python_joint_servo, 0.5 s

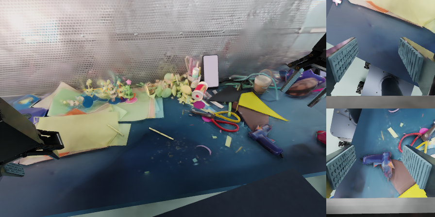R joints 39 8 -80 124 129 -79, 325 -464 206, -8 46 -88, 99 15 0, 65. L joints -54 60 -102 60 -106 89, 342 191 160, 36 11 -93, 31 -95 1, 57. Torso joints 0. Base. Head -16 42. Camera 104 -15 466, 71 -21 -67, -28 -96 0
right.servo_j([0.672, 0.133, -1.392, 2.161, 2.253, -1.381])
right.gripper.move(0.065)
left.servo_j([-0.944, 1.040, -1.787, 1.053, -1.849, 1.545])
left.gripper.move(0.057)
torso.move(0.000)
base.move(0.000, 0.000, 0.000)
head.move(-0.287, 0.732)

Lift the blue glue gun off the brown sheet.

right.gripper.move(0.067)
left.gripper.move(0.059)
base.move(0.024, 0.006, 0.004)
head.move(-0.287, 0.731)
